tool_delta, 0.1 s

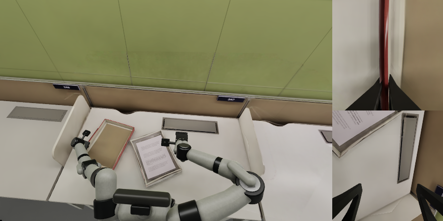R 107 902 481, 4 85 52, 6 -52 85, 79. L -587 1221 609, 9 95 29, 95 0 -30, 6. Camera 1244, 2 78 63, 100 -2 0

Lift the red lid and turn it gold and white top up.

R500500500500500500502 L500500500500500500494
